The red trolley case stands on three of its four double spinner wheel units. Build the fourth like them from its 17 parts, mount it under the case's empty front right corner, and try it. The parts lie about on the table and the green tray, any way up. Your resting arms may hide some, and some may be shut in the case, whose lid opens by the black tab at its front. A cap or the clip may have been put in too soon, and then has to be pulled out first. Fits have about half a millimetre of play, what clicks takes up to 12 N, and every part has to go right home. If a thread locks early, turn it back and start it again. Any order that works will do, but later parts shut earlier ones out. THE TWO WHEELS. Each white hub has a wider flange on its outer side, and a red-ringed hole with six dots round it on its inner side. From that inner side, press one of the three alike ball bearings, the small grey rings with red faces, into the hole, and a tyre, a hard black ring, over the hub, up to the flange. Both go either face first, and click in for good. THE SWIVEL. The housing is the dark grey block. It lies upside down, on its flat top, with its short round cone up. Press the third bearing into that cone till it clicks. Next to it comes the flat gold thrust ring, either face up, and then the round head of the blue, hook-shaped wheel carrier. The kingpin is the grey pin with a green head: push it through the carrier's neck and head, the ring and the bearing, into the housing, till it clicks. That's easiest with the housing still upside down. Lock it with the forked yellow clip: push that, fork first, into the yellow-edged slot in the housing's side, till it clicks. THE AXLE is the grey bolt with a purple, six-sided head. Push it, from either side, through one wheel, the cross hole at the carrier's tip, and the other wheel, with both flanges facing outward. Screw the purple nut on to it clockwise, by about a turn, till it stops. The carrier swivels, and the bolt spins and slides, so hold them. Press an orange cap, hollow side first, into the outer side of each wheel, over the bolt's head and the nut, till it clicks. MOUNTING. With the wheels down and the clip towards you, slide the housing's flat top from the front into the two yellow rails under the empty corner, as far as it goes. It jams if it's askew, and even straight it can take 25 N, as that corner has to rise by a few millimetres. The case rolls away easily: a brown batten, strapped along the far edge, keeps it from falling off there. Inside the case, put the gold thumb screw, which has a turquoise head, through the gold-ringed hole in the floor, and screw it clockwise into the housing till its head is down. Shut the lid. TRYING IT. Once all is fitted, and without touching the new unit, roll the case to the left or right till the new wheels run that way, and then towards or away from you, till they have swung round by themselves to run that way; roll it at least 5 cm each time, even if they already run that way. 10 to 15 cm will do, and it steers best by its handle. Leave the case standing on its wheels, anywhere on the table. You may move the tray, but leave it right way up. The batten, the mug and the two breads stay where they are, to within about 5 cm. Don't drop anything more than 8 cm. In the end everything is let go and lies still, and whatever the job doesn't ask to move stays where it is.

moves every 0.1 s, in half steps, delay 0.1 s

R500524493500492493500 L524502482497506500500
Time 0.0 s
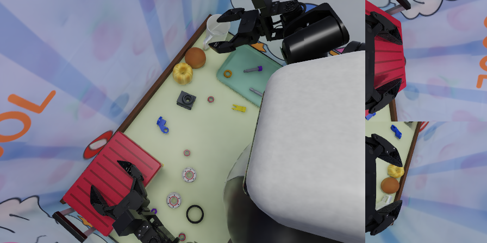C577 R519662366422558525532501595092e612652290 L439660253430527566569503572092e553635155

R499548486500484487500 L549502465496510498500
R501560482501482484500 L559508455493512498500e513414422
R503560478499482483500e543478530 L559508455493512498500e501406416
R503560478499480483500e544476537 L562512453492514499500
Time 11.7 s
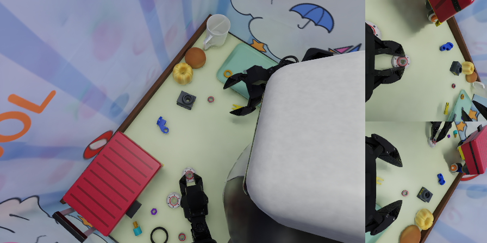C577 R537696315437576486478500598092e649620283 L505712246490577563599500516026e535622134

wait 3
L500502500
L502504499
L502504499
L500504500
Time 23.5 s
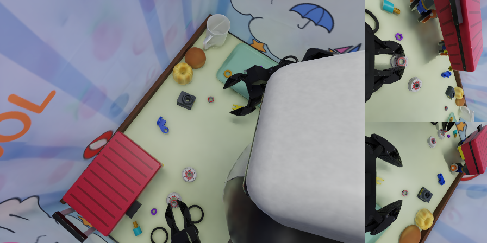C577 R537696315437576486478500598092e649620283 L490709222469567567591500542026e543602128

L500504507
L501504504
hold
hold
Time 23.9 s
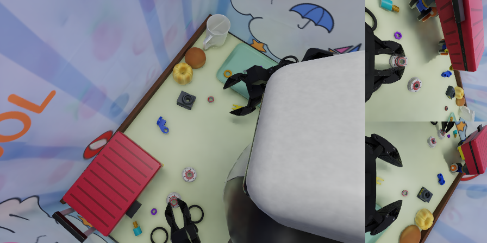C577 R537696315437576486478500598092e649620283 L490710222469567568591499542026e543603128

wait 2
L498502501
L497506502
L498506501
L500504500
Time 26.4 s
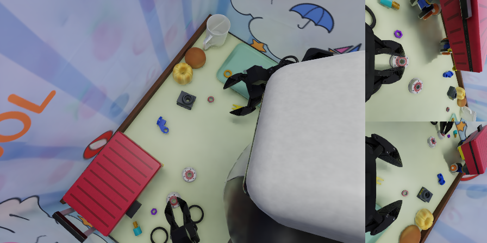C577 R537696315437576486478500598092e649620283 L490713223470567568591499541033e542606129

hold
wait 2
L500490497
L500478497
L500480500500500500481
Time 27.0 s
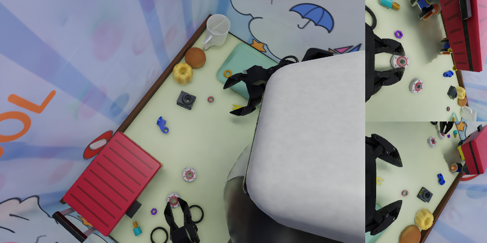C577 R537696315437576486478500598092e649620283 L490712222470567568591500541032e542605129

L498492501500498500481
L498498501500498500485
L500498503500500500494
L500496503
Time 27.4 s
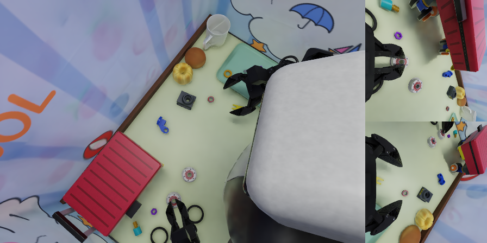C577 R537696315437576486478500598092e649620283 L490711222470568567591500541014e542604129

L500496503
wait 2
L500504500
L500506500
L500508500
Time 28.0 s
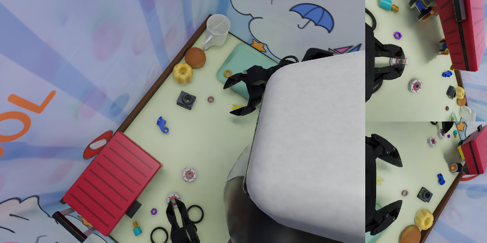C577 R537696315437576486478500598092e649620283 L490711222470567567591500541013e542604129

L501506502
L501506502
L501506502
L502508499
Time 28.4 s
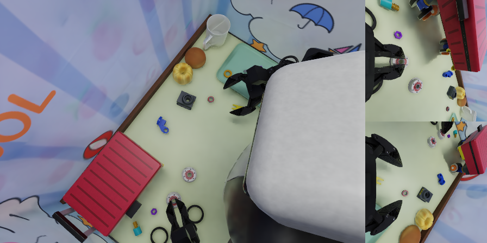C577 R537696315437576486478500598092e649620283 L490712223470567568591500541013e542605129

L502510496
L502508496
L503506498
L503506498
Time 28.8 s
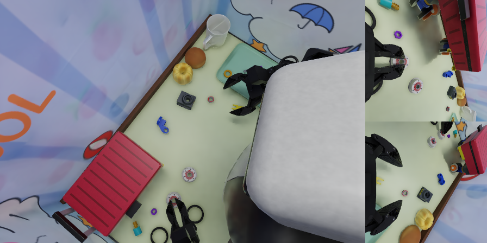C577 R537696315437576486478500598092e648620284 L490712223470567568591500541013e542606129

L502506496
L504506495
L504506495
L502506496
L502506496
L502504496
L502504496
L502504496
L502504496
L502504496
R484520515502490493460 L502502496
R469540529505480486460 L502498499
R462532532507480490460 L502496499
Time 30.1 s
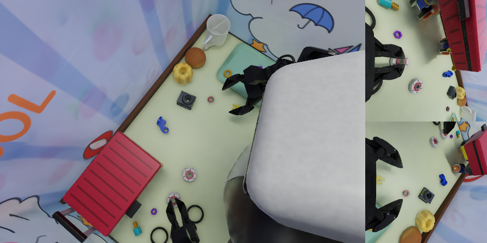C577 R536699317441579484474501597079e647623289 L490712223470567568591500541013e542605129

R460534530506480491467 L503476508499504498540
R459544532505478486482 L505456519497510500540
R463536534506482488490 L499450526498510501538
R475514517503492498500 L503466543497520500520
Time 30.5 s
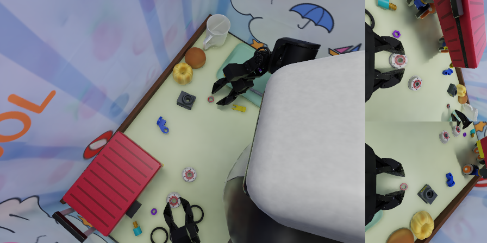C577 R528708324452585479459500591038e638632308 L491707224473569567593500537051e539604127

R492504503 L511482560494532499509
L506480571496534501500
L506482564496528501500
L506484554497524502500
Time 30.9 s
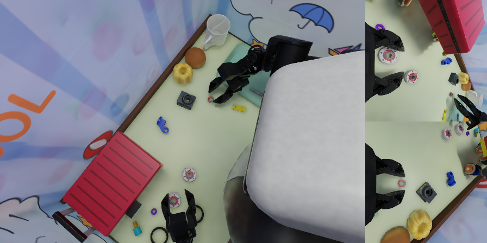C577 R528708324452585478459500591038e635633311 L493706234488574566598500518059e530607127

L502486536501514502500
L502488529500512500500
L505490526499512498500
L503486530500512500500
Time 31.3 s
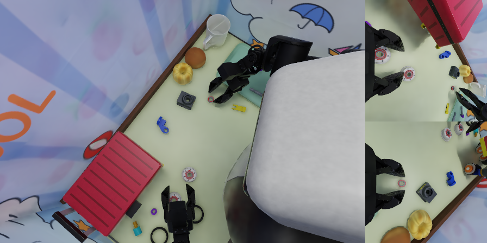C577 R528708324452585478459500591038e635633311 L494705239495576565600500508059e522612128

L504490525500510500500
L503490523501508502500
L503490520501508502500
L505490519500508500500
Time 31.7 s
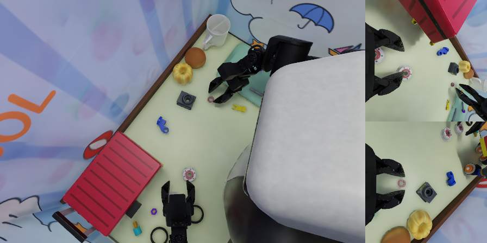C577 R528708324451585478459500591038e635633311 L495705242498577564600500503059e518615129

L502490519500506500500
L502490519503506500500
L503492513
L502494509
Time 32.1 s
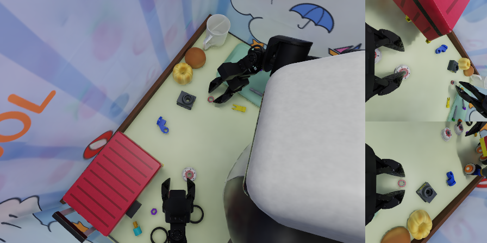C577 R528708324451585478459500591038e635633311 L495705244500577564600500499059e516616130

L502494506
L501494504
L499494506
L499494506
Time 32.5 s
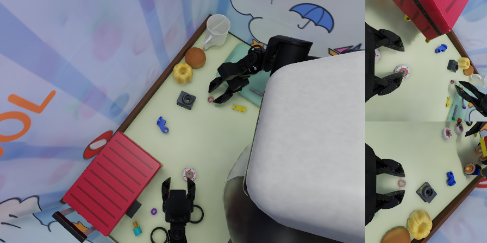C577 R528708324451585478459500591038e635633311 L495704244500577564600500499059e515617130

L501494504
L500496503
hold
hold
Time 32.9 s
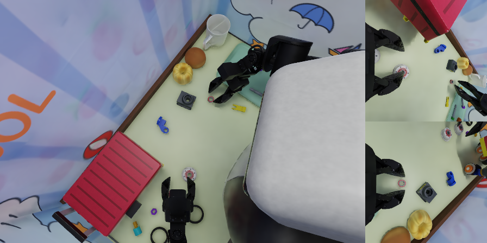C577 R528708324451585478459500591038e635633311 L495704245501577564600500499059e515617130

R500512500
R500520500
R500524497
R499518498
R499512498
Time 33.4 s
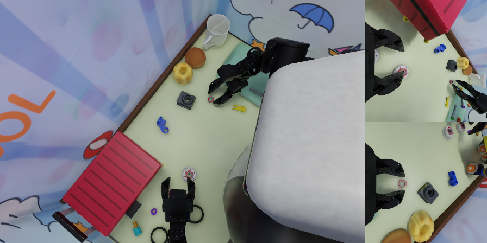C577 R528712324451585478459500591038e635634311 L495704245501577564600500499059e515617130

R498508501
R498510501
R498512501
R499512498
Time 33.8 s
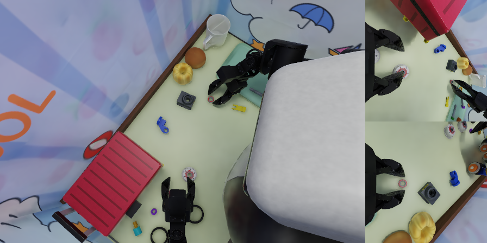C577 R528714324451585478459500591038e635634310 L495704245501577564600500499059e515617130

R497510500
R497506500500498500474
R498502501500498500474
R500500500500500500480
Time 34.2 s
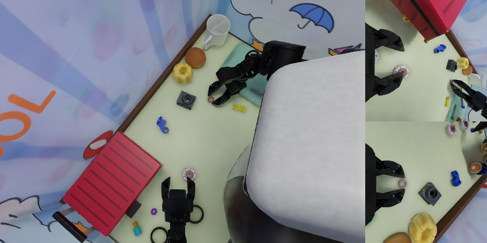C577 R528716324452585478459500591029e634635310 L495704245501577564600500499059e515617130

R500500500502500499485
R500500500502500499485
R500500500500500500485
hold
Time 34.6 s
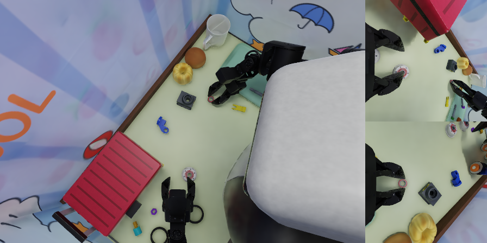C577 R527716324452585478459500591027e634635311 L495704245501577564600500499059e515617130

hold
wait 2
R492456499
R483414498
R452416499
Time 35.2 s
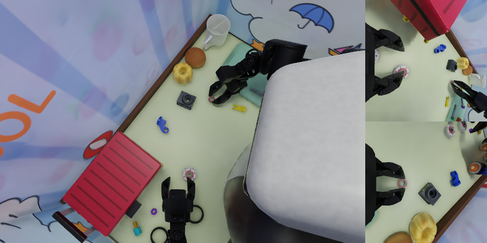C577 R528711324453585478460501591027e633635312 L495704245501577564600500499059e515617130

R434446500
R436464496
R435478494
R441492495
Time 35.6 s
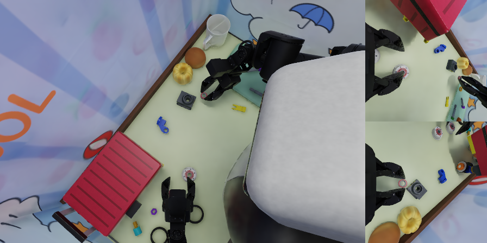C577 R517701323452585478460500591027e626638317 L495704245501577564600500499059e515617130

R446498496
R456498496
R465498497
R479498499
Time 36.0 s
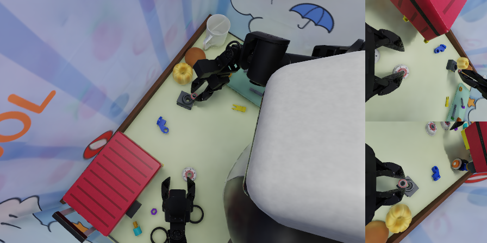C577 R507701322452585478459500591027e617643321 L495704245501577564600500499059e515617130

R484504499
R487510500
R487510500
R488508501
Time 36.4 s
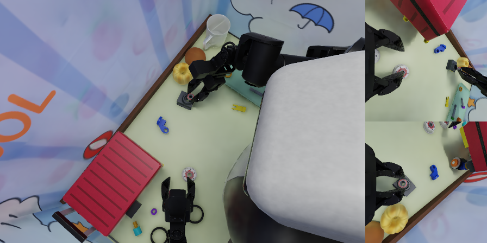C577 R505702322452585478459500591027e614644322 L495704245501577564600500499059e515617130

R490506500
R490508500
R489508499
R493506500
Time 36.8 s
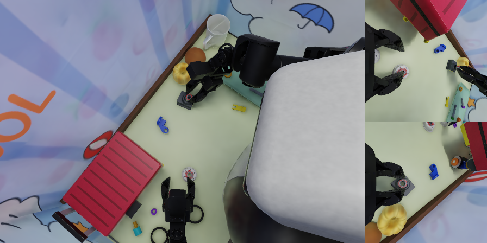C577 R503704322452585478459500591027e613645322 L495704245501577564600500499059e515617130

R496502501
hold
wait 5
R497504500
R497508500
